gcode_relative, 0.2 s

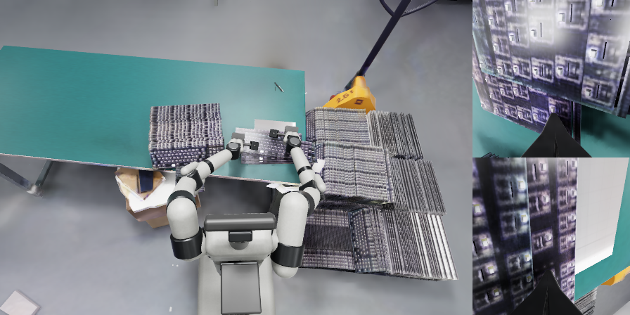R 633 -304 37, 52 -10 -85, 83 -16 53, 0. L 597 -27 33, 51 -11 -86, -84 17 -52, 0. Camera -192 25 1299, 48 -3 -87, -3 -100 1

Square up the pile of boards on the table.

T1 G91 G1 X-2.7 Y0.3 Z-6.3 A0.0 B0.0 C0.0 S0.4
T2 G91 G1 X-2.8 Y0.7 Z-4.1
